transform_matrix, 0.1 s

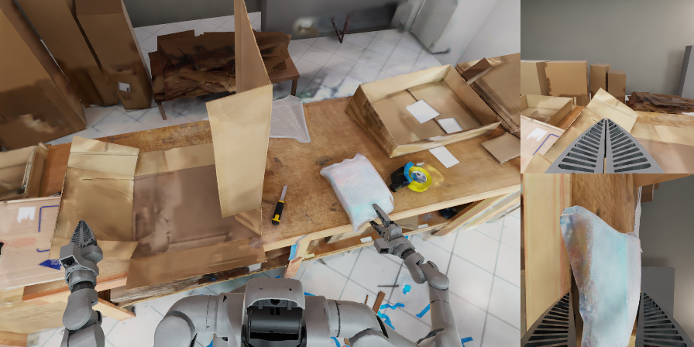R 505 -490 60, 89 28 -37, 35 12 93, 95. L 281 642 361, 88 42 -21, 43 -90 1, 0. Camera -106 42 1309, 55 0 -84, 3 -100 2
right matrix: -0.302 0.353 0.885 0.505 0.953 0.116 0.279 -0.490 -0.004 0.928 -0.371 0.060; gripper: 0.095
left matrix: 0.188 0.430 0.883 0.281 0.098 -0.903 0.419 0.642 0.977 0.008 -0.212 0.361; gripper: 0.000

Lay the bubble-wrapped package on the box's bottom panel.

right matrix: -0.298 0.352 0.887 0.508 0.955 0.109 0.277 -0.490 0.001 0.930 -0.369 0.062; gripper: 0.096
left matrix: 0.189 0.430 0.883 0.281 0.097 -0.903 0.419 0.642 0.977 0.006 -0.212 0.361
